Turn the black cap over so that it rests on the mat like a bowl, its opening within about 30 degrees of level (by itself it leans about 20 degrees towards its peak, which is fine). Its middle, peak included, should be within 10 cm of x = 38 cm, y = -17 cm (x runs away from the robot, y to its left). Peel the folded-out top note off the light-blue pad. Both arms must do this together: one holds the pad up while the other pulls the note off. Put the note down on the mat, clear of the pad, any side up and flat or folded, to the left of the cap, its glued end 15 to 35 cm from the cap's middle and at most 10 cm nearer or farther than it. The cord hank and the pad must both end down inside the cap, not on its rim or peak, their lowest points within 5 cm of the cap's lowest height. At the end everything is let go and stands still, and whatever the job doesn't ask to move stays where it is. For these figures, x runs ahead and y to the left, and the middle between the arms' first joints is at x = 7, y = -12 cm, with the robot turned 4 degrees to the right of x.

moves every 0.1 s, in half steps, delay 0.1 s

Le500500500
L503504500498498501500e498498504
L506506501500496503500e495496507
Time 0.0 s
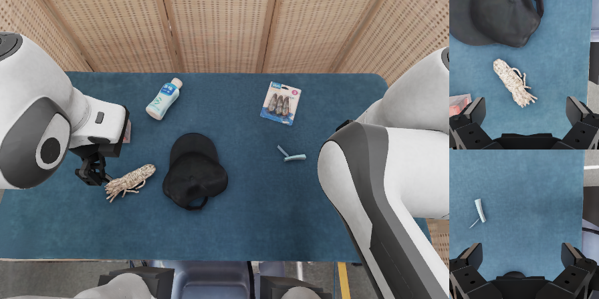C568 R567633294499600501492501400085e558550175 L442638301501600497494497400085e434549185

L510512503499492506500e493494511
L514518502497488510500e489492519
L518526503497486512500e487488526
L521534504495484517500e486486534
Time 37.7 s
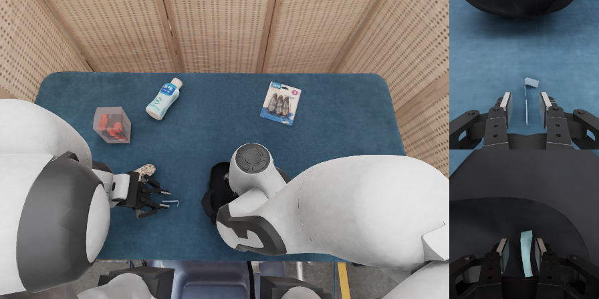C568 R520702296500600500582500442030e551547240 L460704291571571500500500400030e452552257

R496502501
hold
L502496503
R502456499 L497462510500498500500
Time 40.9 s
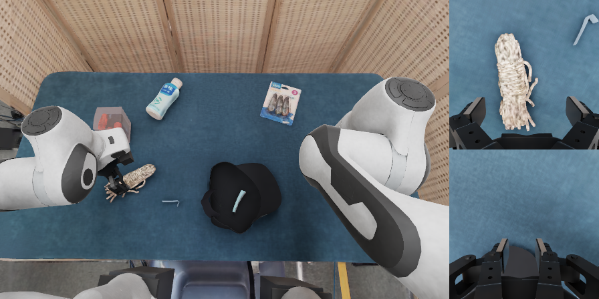C568 R572660307500600502543502410030e557542202 L431682305506600499543497410085e430542219

R526486487494502499500 L487486516503494510500
R526486487 L487486516502496512500
R520488487 L490486516503496510500
R514492486 L491488515503496508500
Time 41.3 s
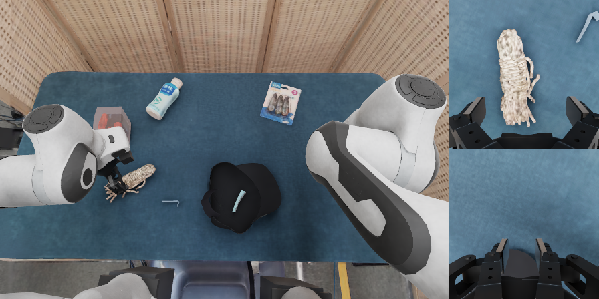C568 R575659307499600502541502409030e557542202 L430682305503600499545497411085e430541219

R512494486 L494488515503498508500
R509494485494498499500 L493488513503498508500
R509494485494498499500 L494488515505498506500
R509494485494496499500 L496490514
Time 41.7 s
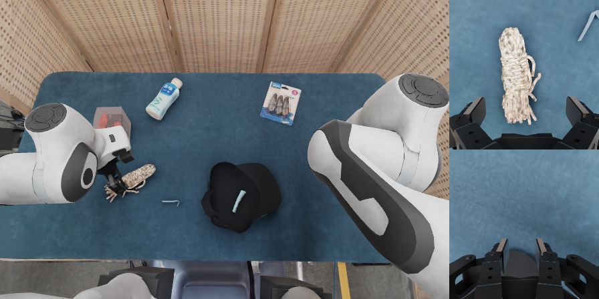C568 R576659307499600502540502409030e557542202 L429681305501600499545498411085e431541219

R506494488 L496492508
R504494492 L500496503
R501496494
R499496496
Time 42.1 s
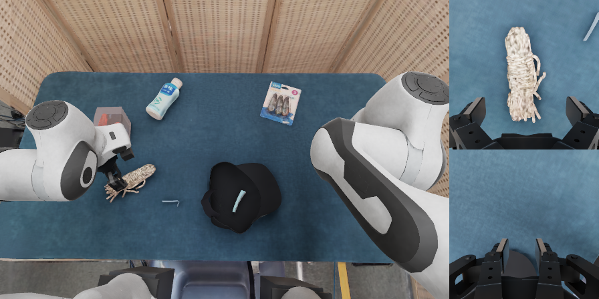C568 R577658306500600499541500409030e557542202 L428680307500600500546500411085e431541219

R498498497
R496498498
hold
hold
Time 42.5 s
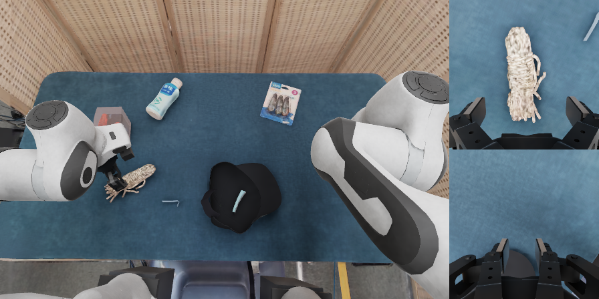C568 R577658306500600499542500409030e557542201 L428680307500600500546500411085e431541219

hold
R500504497
R500504497
R500504497
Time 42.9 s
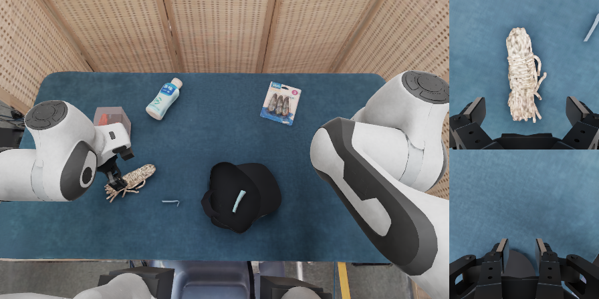C568 R577658306500600499542500409030e556542201 L429680307500600500546500411085e431541218

hold
hold
hold
hold
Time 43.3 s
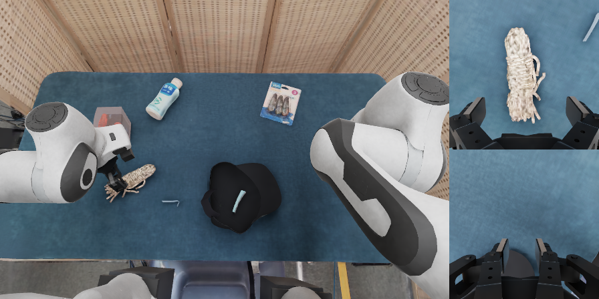C568 R577658305500600499542499409030e556542201 L429680307500600501546501411085e431541219

hold
L498530504
L497560505500498500500
L497574505
L494594505494496499500
L495606509494496499500
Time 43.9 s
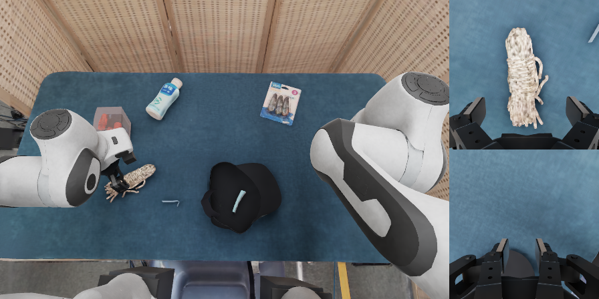C568 R577658305500600499542499409030e556542201 L429685307500600503546503411085e431542223

L496600511494496499500
L496596511
L494588512
L492574516
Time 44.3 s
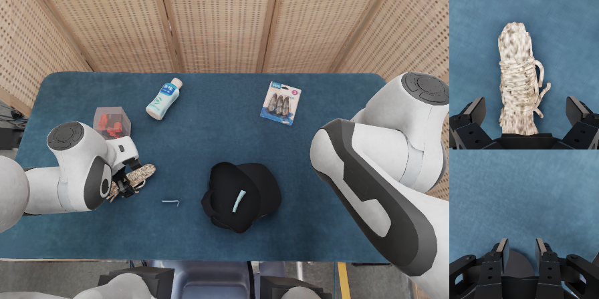C568 R577658305500600499542499409030e556542201 L429697306500600502549502413085e434543238

L494564518
L497552518
L498542517
L497532515497502500460
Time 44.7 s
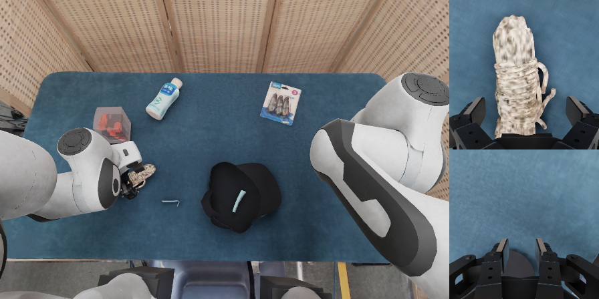C568 R577658305500600500542500409030e556542201 L428704306500600501549501413085e436546248

L495524517497502500460
L494518515497502500460
L496514514497502500460
L497514512497500500460
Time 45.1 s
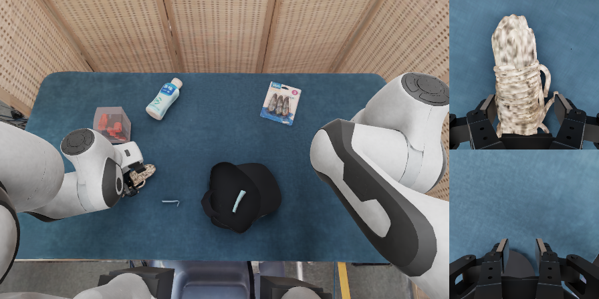C568 R577658305500600500542500409030e556542201 L428706307500600501548501412057e437547251

L496514511497500500460
L497514510497500500460
L498514507497502500460
L498514507497502500461
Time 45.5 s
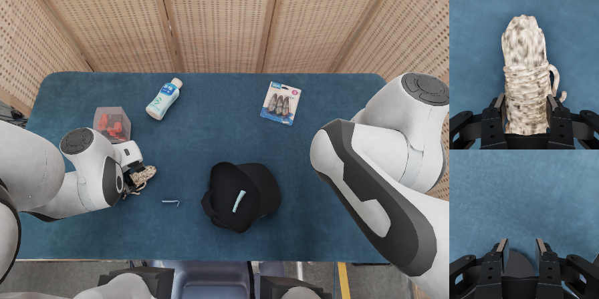C568 R577658305500600500542500409030e556542201 L428706307500600501549501413039e437548251

L498514507497502500461
L498514507
L498514507
L498514507
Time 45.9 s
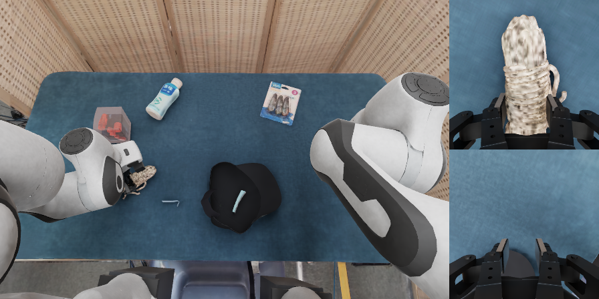C568 R577658305500600500542500409030e556542201 L428706307500600501549501413039e437548251

L498514507
L499478506
L499442506
L511410504497490502490
L527382499498478501490
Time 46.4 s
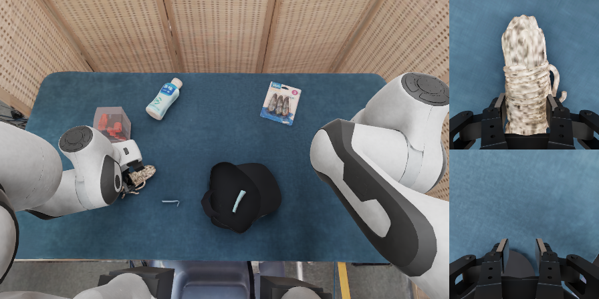C568 R577658305500600500542500409030e556542201 L427704308499600500548501412039e436547249

L548368490501464502490
L562364481504454502490
L571372474502448503490
L577380465504444505490
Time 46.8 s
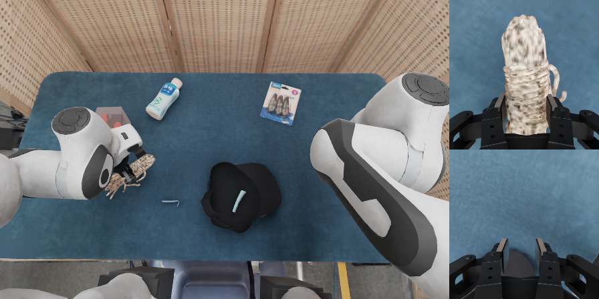C568 R577658305500600500542500409030e556542201 L433688310498600500561501421039e433542231

L581398461502444506490
L583412460503444508490
L584432458502444509490
L588448460501444507490
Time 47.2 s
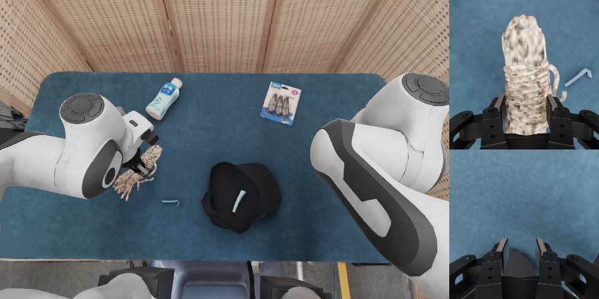C568 R577658305500600500542500409030e556542201 L446674308496600501580504440039e432542214

L569466465501456504490
L573478470500458503490
L577484472500456503490
L574488474497460502490
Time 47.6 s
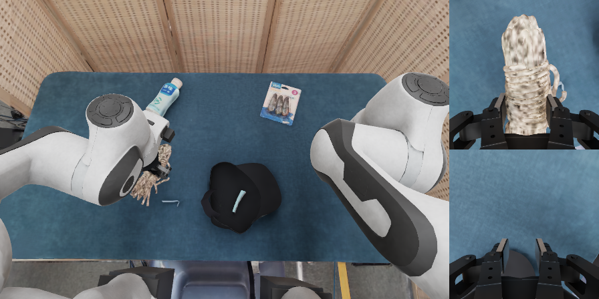C568 R577658305500600500542500409030e556542201 L457669304493600502591507459039e433542208

L582488475498458504490e502500506
L588490476498456504490e507498515
L581492479498460504490
L588496479497458505490
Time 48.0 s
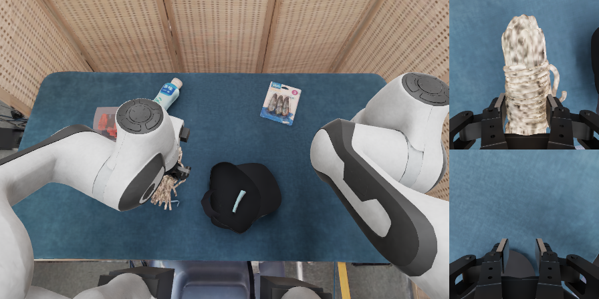C568 R577658305500600500542500409030e556542201 L469668301492600502597508477039e435542208

L591498479495456504490
L582498481495460504490
L587498481495458504490
L589498480497456505490
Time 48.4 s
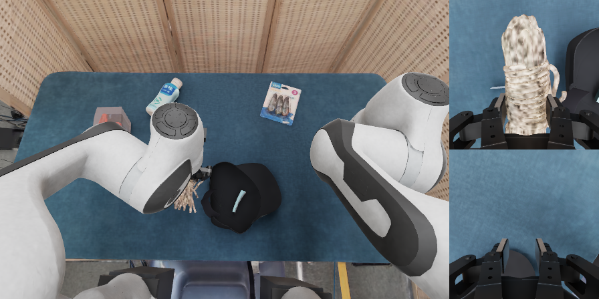C568 R577658305500600500542500409030e556542201 L481668299491600501599509495039e437542211

L583498482497458505490
L589498480497458505490
L586498480497458505490
L580498482494460505490
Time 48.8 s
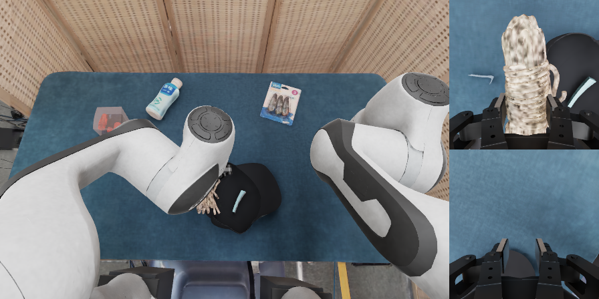C568 R577658305500600500542500409030e556542201 L493668296489599500599511513039e441542215

L558498487495470504490
L550498489495472504490
L541498490495474504490
L538496487495476504490
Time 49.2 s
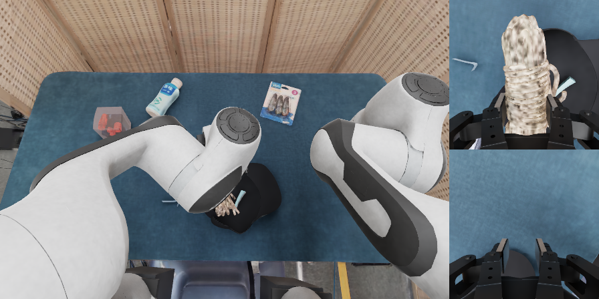C568 R577658305500600500542500409030e556542201 L502668295489599498596511527039e444542220

L536496487495480504490
L531496488497482505490
L527496489497484505490
L525494490497484505490
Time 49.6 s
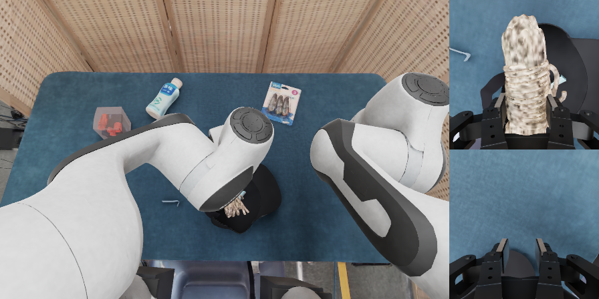C568 R577658305500600500542500409030e556542201 L507669294489599497593512534039e446542222

L521494491497486505490
L521494491497486505490
L515496493498488504490
L511496494498490504490
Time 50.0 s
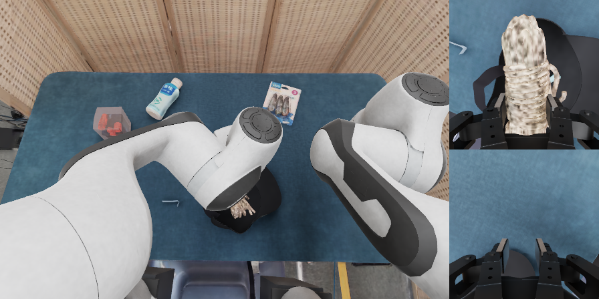C568 R577658305500600500542500409030e556542201 L510669293489599496592512538039e447542224

L503496495498492504490
L502494496498494504490
L501494494498496504490
L501494494498496504490
